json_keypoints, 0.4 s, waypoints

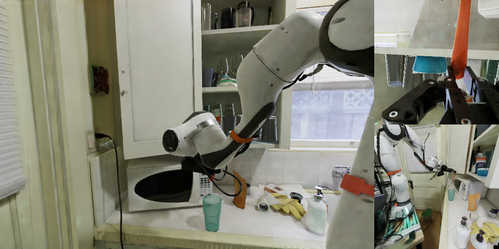R 555 -94 376, 46 -85 -26, 88 48 -1, 20. Camera -83 414 569, 86 -50 -10, -50 -86 -2
{"arm": {"points": [499.6, 7.5, 406.6, 537.6, -103.9, 375.8, 572.7, -84.6, 375.3]}}

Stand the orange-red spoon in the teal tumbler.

{"arm": {"points": [494.4, 13.0, 251.5, 541.7, -93.3, 220.6, 559.2, -83.6, 220.5]}}
